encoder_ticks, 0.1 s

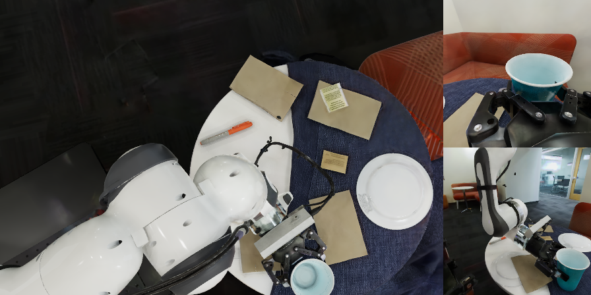R joints 5 60 -7 -113 -91 111 -7, 482 -243 72, 10 -96 -26, -100 -9 -4, 83. Camera 372 -24 1359, 7 12 -99, 86 -51 0
2109,2727,1969,759,1015,3315,1972,83

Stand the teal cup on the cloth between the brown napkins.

2113,2739,1968,768,1000,3312,1995,83
